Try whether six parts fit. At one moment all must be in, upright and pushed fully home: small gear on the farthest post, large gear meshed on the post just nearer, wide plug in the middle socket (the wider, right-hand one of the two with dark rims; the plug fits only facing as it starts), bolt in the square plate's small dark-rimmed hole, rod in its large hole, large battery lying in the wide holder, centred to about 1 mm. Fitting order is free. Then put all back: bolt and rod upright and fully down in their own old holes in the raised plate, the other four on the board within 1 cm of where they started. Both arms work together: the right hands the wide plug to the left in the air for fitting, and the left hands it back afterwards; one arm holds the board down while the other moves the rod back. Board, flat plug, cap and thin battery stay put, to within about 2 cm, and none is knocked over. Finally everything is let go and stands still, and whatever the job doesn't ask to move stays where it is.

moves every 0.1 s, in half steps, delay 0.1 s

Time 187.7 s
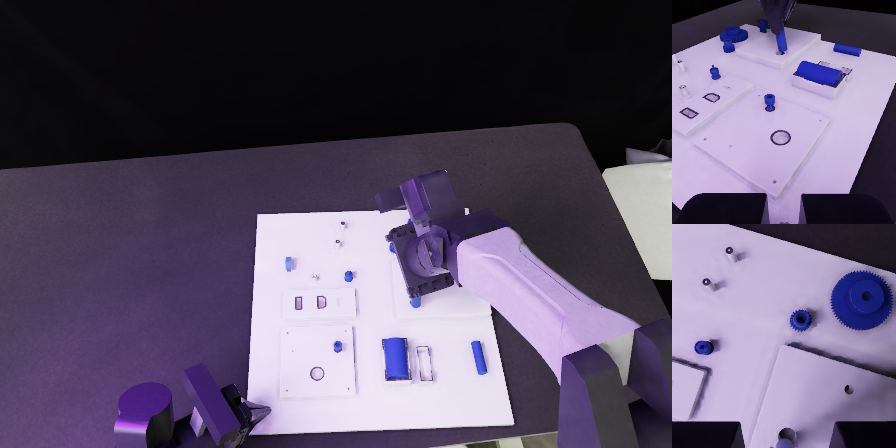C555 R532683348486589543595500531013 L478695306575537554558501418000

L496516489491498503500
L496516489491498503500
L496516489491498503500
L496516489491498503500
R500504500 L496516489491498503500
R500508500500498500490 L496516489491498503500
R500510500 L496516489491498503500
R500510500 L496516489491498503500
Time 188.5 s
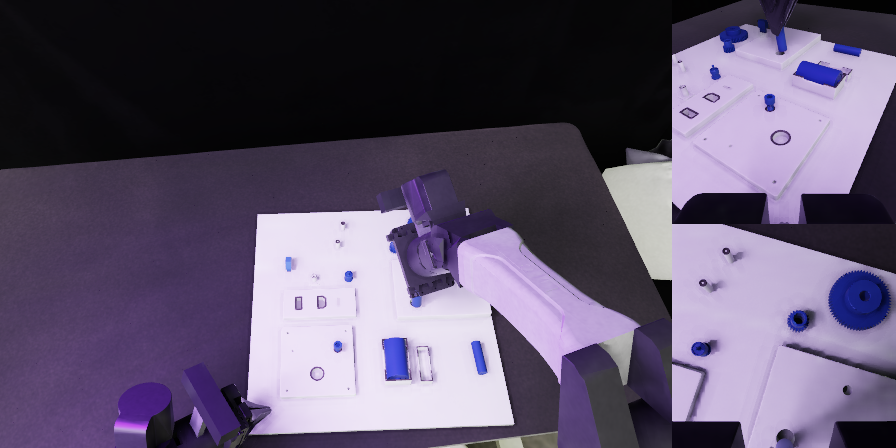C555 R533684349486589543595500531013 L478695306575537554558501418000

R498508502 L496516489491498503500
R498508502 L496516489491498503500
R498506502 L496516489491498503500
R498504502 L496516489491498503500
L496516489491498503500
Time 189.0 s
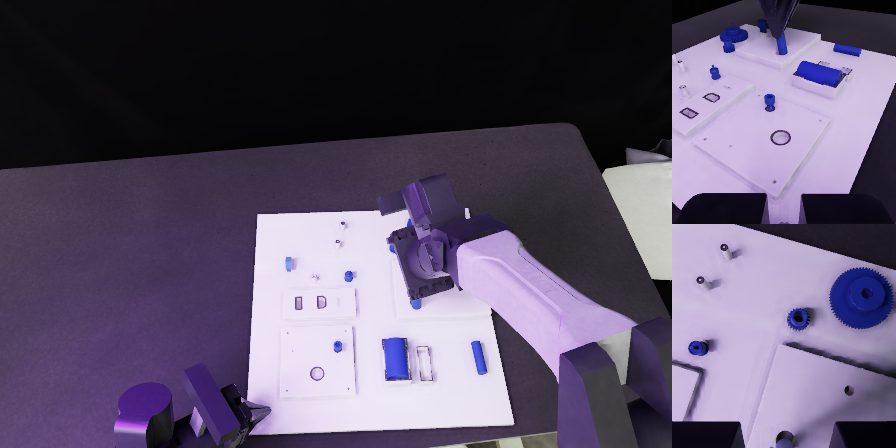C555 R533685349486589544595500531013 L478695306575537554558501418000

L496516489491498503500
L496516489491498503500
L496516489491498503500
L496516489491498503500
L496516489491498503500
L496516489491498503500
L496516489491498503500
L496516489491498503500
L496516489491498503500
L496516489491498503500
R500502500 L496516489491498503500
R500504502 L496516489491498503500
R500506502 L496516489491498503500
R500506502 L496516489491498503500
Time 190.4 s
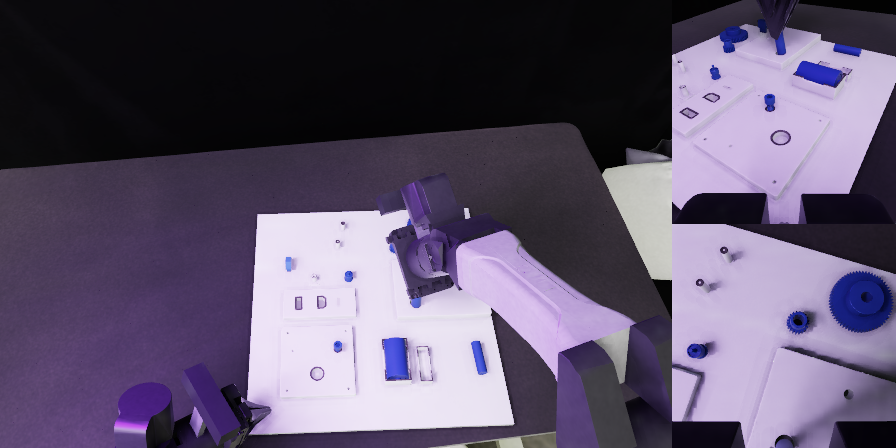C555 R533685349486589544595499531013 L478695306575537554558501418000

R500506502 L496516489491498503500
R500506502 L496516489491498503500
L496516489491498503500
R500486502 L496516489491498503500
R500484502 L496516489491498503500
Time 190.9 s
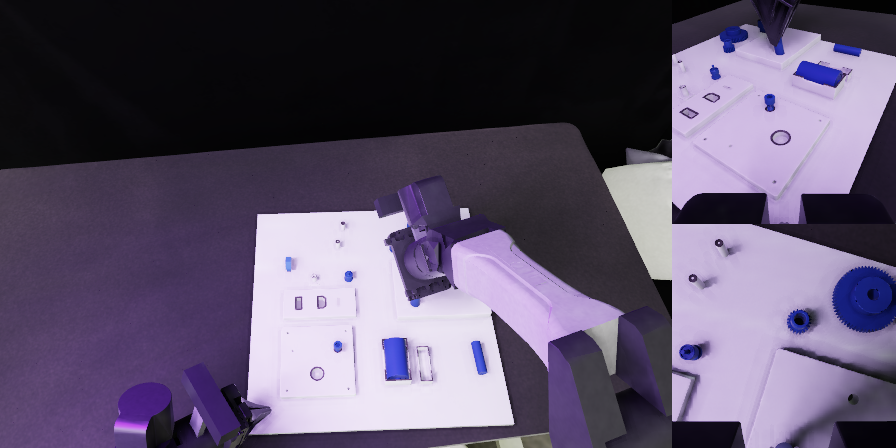C555 R533688350487589543595499531013 L478695306575537554558501418000

R500484502 L496516489491498503500
R500486502 L496516489491498503500
R500486502 L496516489491498503500
R500486502 L496516489491498503500
R500488502 L496516489491498503500
R500490500 L496516489491498503500
R500492502 L496516489491498503500
R500492502 L496516489491498503500
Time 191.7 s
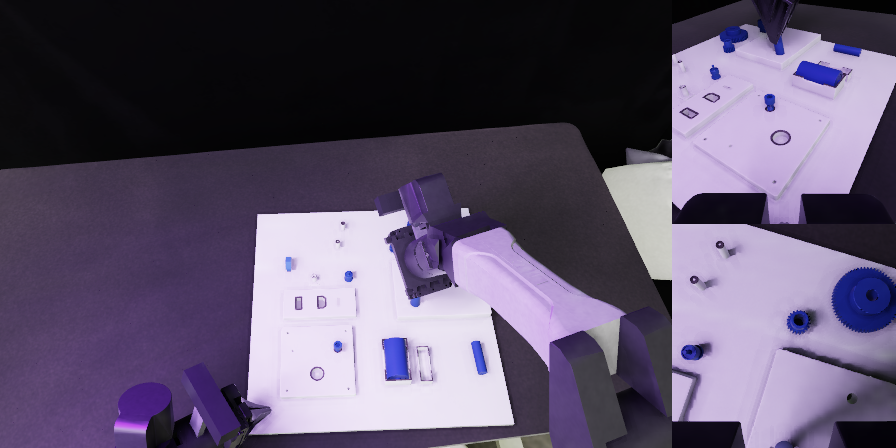C555 R533687350486589542595500531013 L478695306575537554558501418000

R500492502 L496516489491498503500
R500492500 L496516489491498503500
R500494500 L496516489491498503500
R500494502 L496516489491498503500
L496516489491498503500
L496516489491498503500
L496516489491498503500
L496516489491498503500
L496516489491498503500
L496516489491498503500
L496516489491498503500
L496516489491498503500
L496516489491498503500
L496516489491498503500
R500502498506500503490 L496516489491498503500
R499502496511500504490 L496516489491498503500
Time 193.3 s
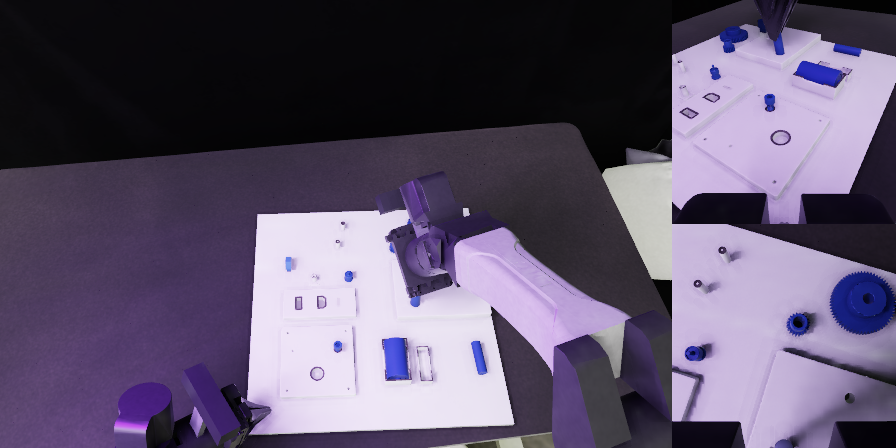C555 R533686350486589544595500531013 L478695306575537554558501418000

R499502494515500505490 L496516489491498503500
R499496496517500505490 L496516489491498503500
R499494496517498505490 L496516489491498503500
R499496496517498505490 L496516489491498503500
R497500495515498505490 L496516489491498503500
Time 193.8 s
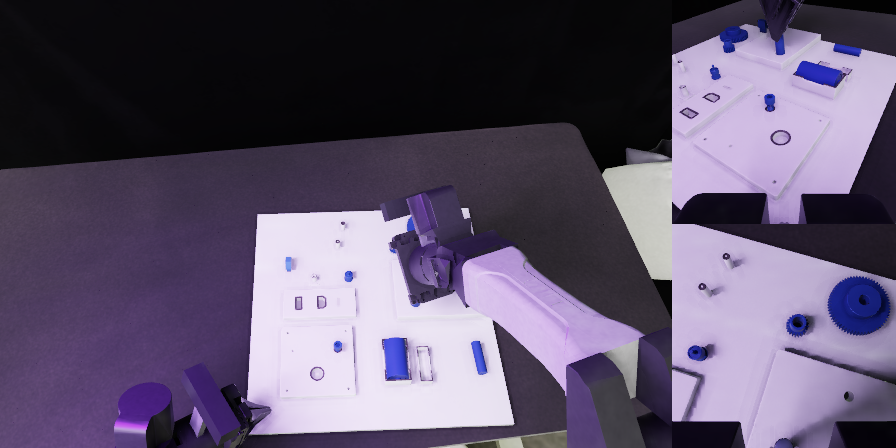C555 R533686349483584551595500531013 L478695306575537554558501418000

R497502495513498504490 L496516489491498503500
R498508498508500503490 L496516489491498503500
R498514498 L496516489491498503500
R498518500 L496516489491498503500
R498520500 L496516489491498503500
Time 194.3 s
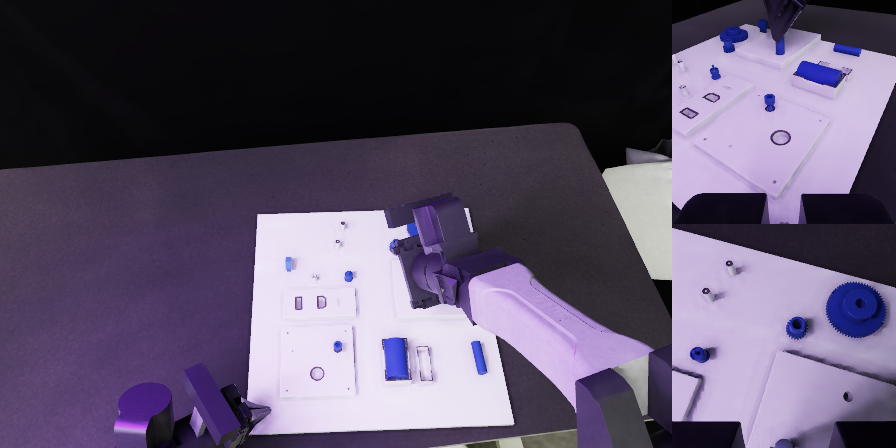C555 R533687349482581556595500531013 L478695306575537554558501418000

R498516500 L496516489491498503500
R498512498 L496516489491498503500
R498512498 L496516489491498503500
R498512498 L496516489491498503500
R498512498 L496516489491498503500
R498512498 L496516489491498503500
R498512498 L496516489491498503500
R498512498 L496516489491498503500
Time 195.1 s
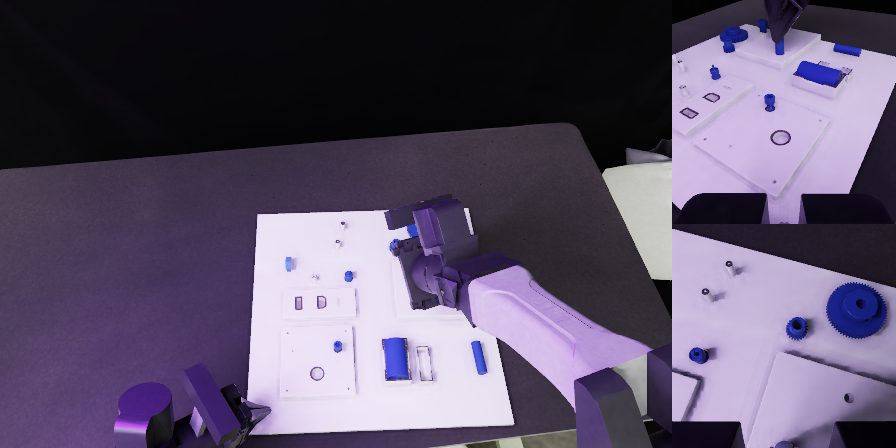C555 R533687349481580556595500531013 L478695306575537554558501418000

R498510498 L496516489491498503500
R498508498 L496516489491498503500
R498506498 L496516489491498503500
R498506498 L496516489491498503500
R500504498 L496516489491498503500
R500504498 L496516489491498503500
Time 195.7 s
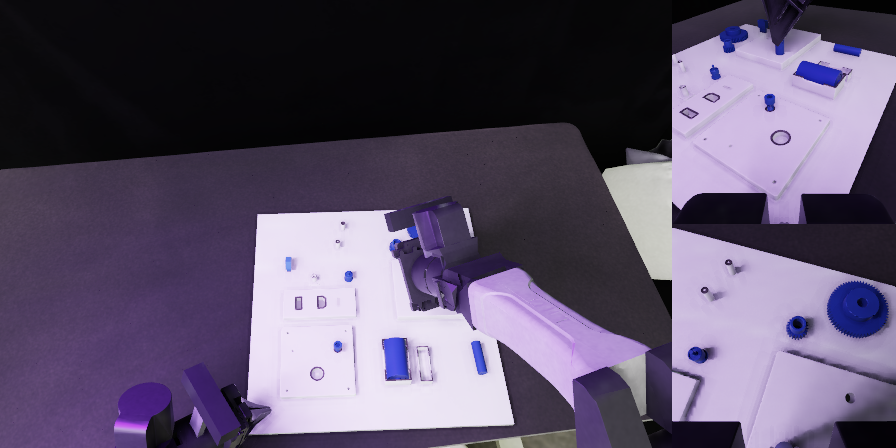C555 R533688349481580557595500531013 L478695306575537554558501418000

L496516489491498503500
L496516489491498503500
L496516489491498503500
R500496500500500500521 L496516489491498503500
R500490500500500500521 L496516489491498503500
R500490500500500500520 L496516489491498503500
R500490500 L496516489491498503500
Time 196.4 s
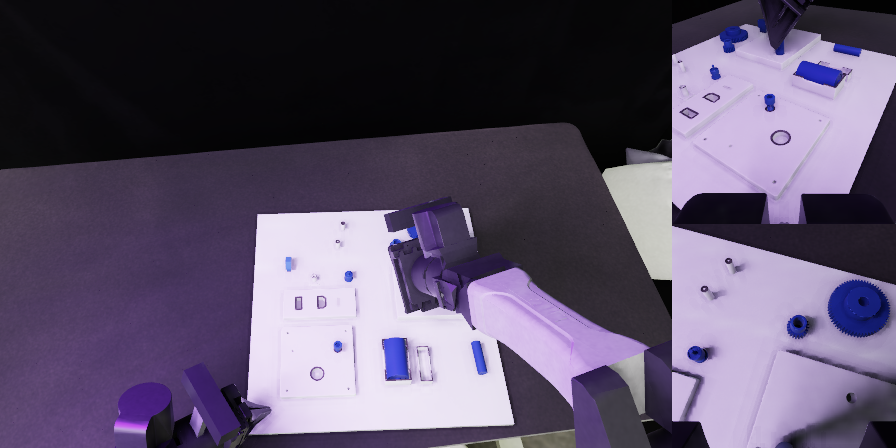C555 R533688349481580556595500532034 L478695306575537554558501418000

R498452502506500501500 L496516489491498503500
R495416505510498502500 L496516489491498503500
R495414495508498501500 L496516489491498503500
R492418490506496501500 L496516489491498503500
R473436469504488501494 L496516489491498503500
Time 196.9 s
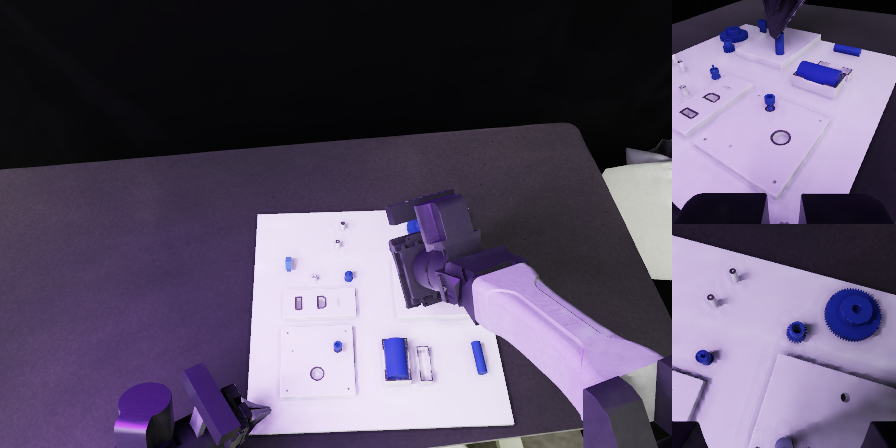C555 R533682349481579558595500532034 L478695306575537554558501418000

R456452450500482500494 L496516489491498503500
R424470424498470500500 L496516489491498503500
R401480407498462500500 L496516489491498503500
R396500402496458497500 L496516489491498503500
R401514403494460497500 L496516489491498503500
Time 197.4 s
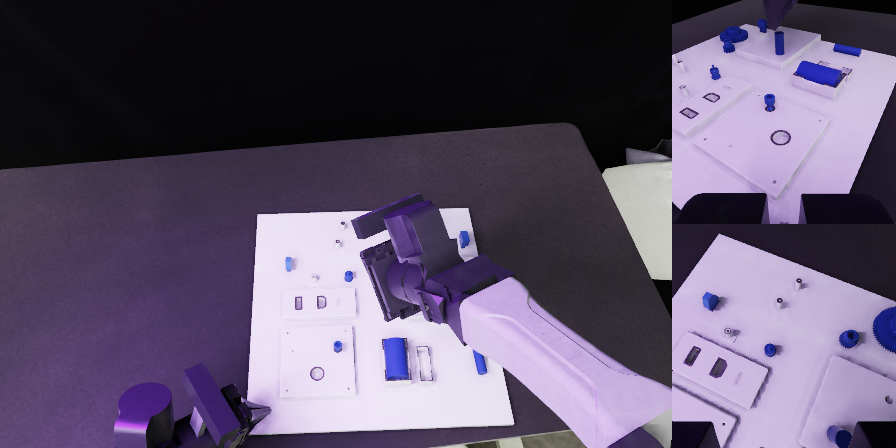C555 R519676339471578555588500547027 L478695306575537554558501418000

R431528429496472497500 L496516489491498503500
R454534451500480500500 L496516489491498503500
R475536471500488500500 L496516489491498503500
R483534481500492500500 L496516489491498503500
R487520494 L496516489491498503500
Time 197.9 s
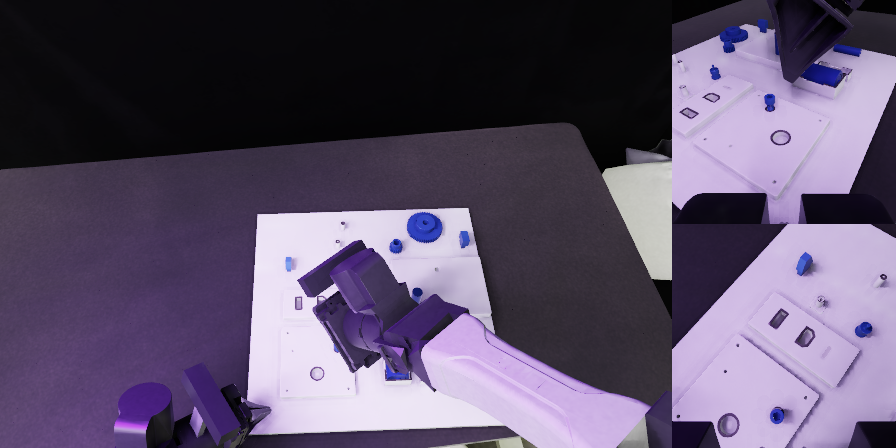C555 R507683325463581545578501562027 L478695306575537554558501418000

R488510498 L496516489491498503500
R492500501 L496516489491498503500
R493498503 L496516489491498503500
R496498501 L496516489491498503500
R496498501 L496516489491498503500
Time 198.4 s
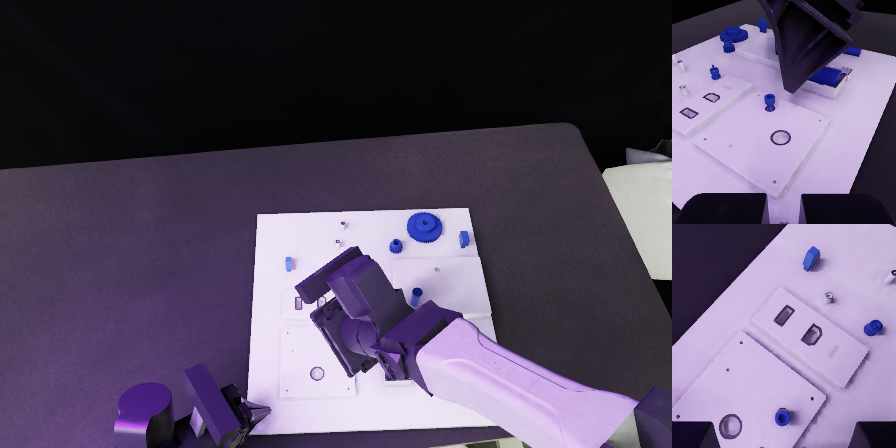C555 R506685325463581545578501563027 L478695306575537554558501418000

L496516489491498503500
L496516489491498503500
L496516489491498503500
L496516489491498503500
L496516489491498503500
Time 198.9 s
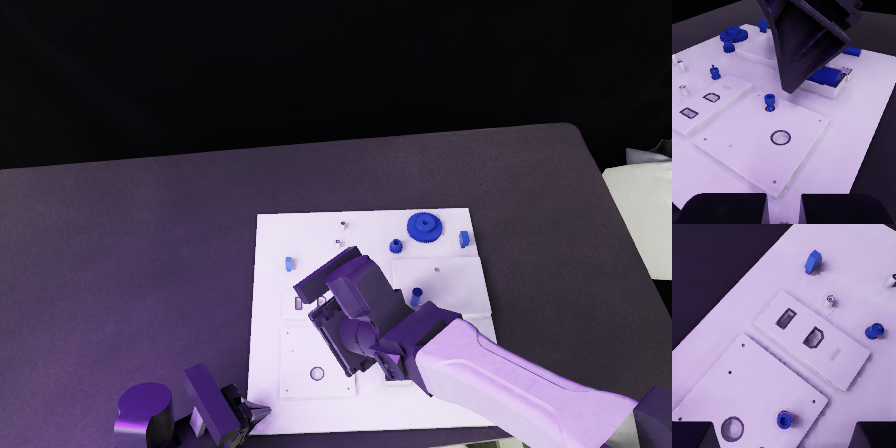C555 R505685325462581545577501563027 L478695306575537554558501418000

L496516489491498503500
L496516489491498503500
R492510511502500500500 L496516489491498503500
R484518522 L496516489491498503500
R481526525 L496516489491498503500
R482524523 L496516489491498503500
R484510522504500501500 L496516489491498503500
R484498522506500501500 L496516489491498503500
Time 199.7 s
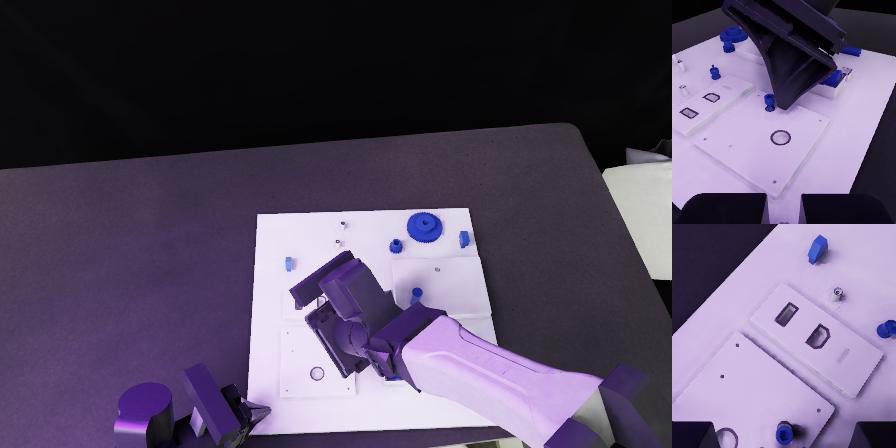C555 R504691326463582543577501563027 L478695306575537554558501418000

R486496520506500501500 L496516489491498503500
R487496518506500503500 L496516489491498503500
R489490518508500503500 L496516489491498503500
R491488519506500503500 L496516489491498503500
R491488515 L496516489491498503500
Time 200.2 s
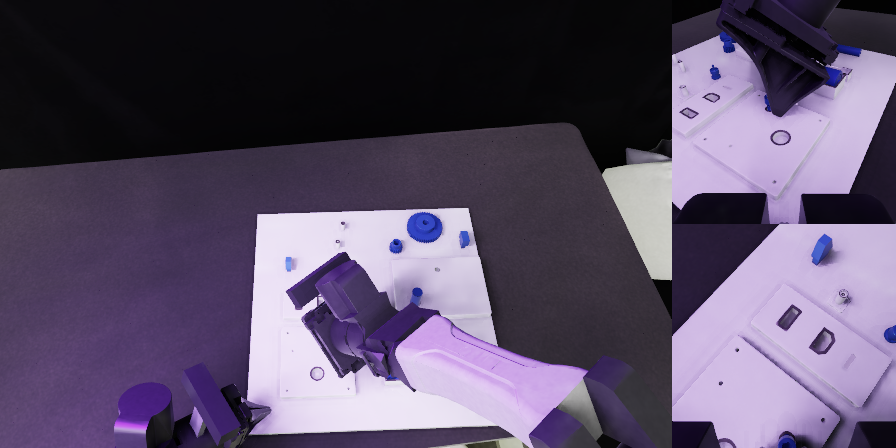C555 R503693327463582543577501564027 L478695306575537554558501418000

R494490513 L496516489491498503500
R494490513 L496516489491498503500
R494488513 L496516489491498503500
R494488513 L496516489491498503500
R496490511 L496516489491498503500
R499494506 L496516489491498503500
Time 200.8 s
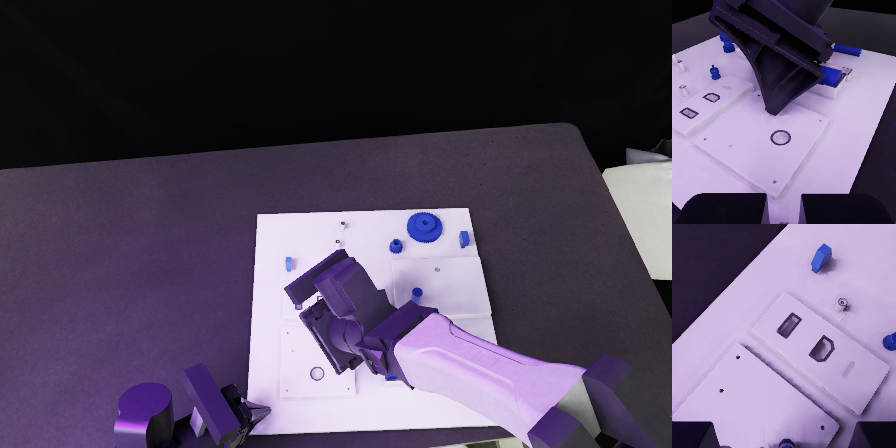C555 R502692329462581544577501564027 L478695306575537554558501418000

L496516489491498503500
L496516489491498503500
L496516489491498503500
L496516489491498503500
R502502500500502500473 L496516489491498503500
R502502498500502500473 L496516489491498503500
R502502498500502500485 L496516489491498503500
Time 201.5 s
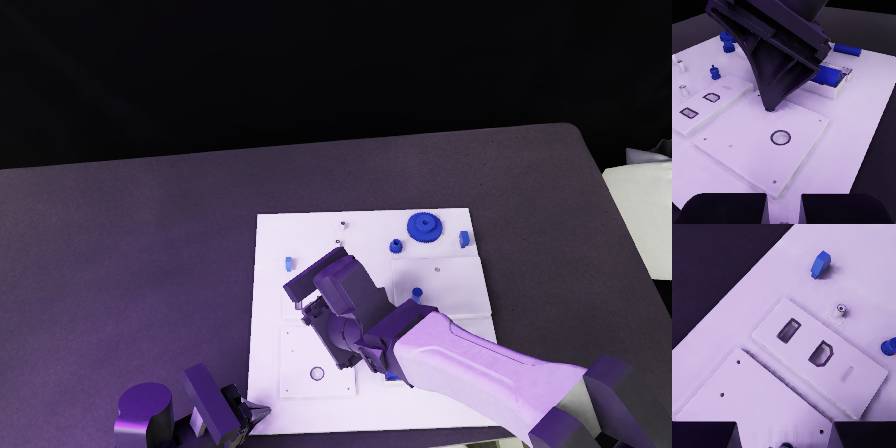C555 R501691329462581545577501564013 L478695306575537554558501418000

R502502498500502498490 L496516489491498503500
R502502498500502498490 L496516489491498503500
R504502501500502498490 L496516489491498503500
L496516489491498503500
L496516489491498503500
L496516489491498503500
L496516489491498503500
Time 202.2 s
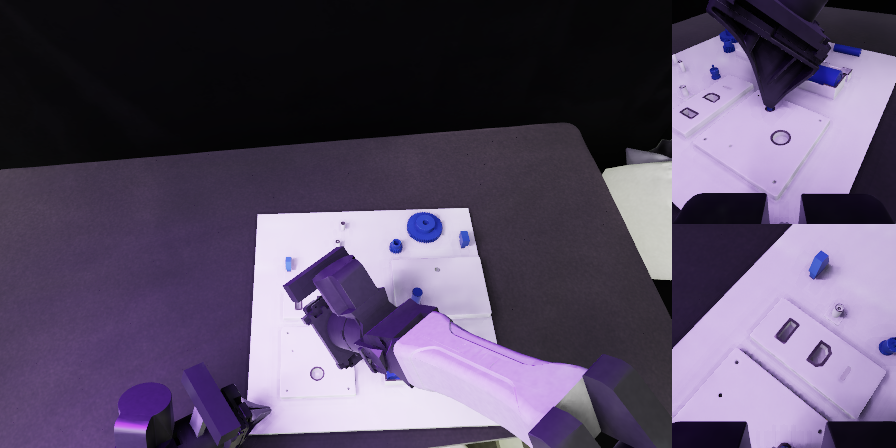C555 R502691329463581545577500564010 L478695306575537554558501418000

R500498498 L496516489491498503500
R502494500 L496516489491498503500
R502490500 L496516489491498503500
R502486500 L496516489491498503500
R500480502500498502491 L496516489491498503500
R500476502 L496516489491498503500
R498470500 L496516489491498503500
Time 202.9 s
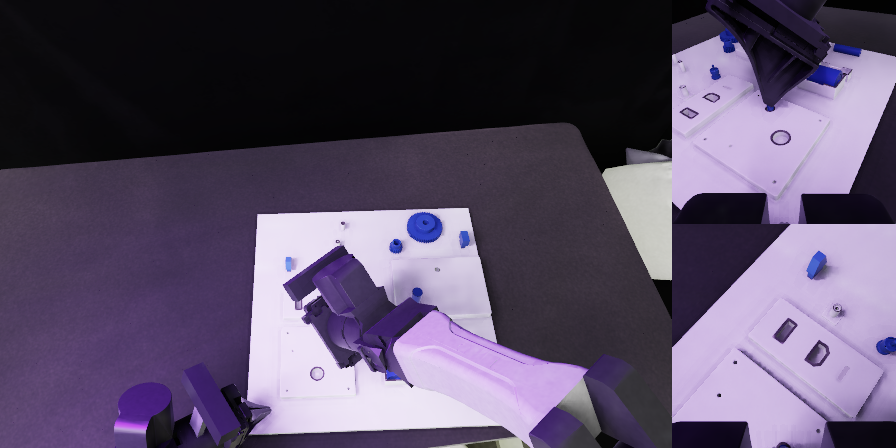C555 R502691329463581545577500563010 L478695306575537554558501419000

R496464497 L496516489491498503500
R496460497 L496516489491498503500
R497458495 L496516489491498503500
R496462497 L496516489491498503500
R496466497 L496516489491498503500
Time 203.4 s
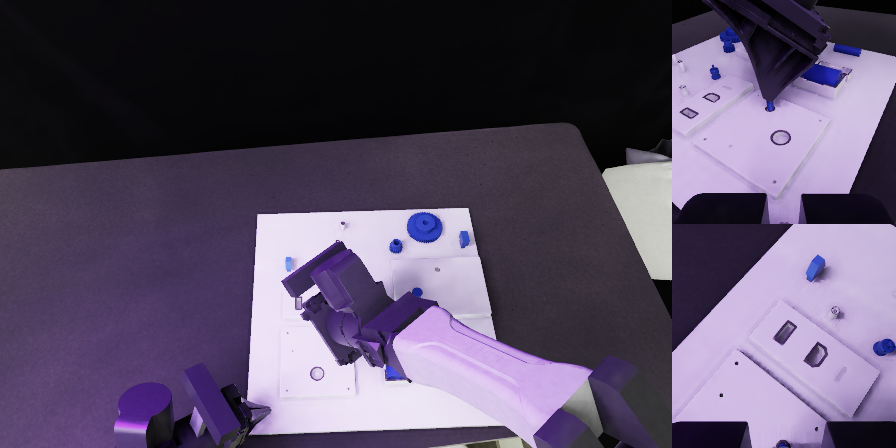C555 R502689329464582545578500563010 L478695306575537554558501419000

R498472498 L496516489491498503500
R498474498 L496516489491498503500
R496474497 L496516489491498503500
R496474497 L496516489491498503500
R494476499 L496516489491498503500
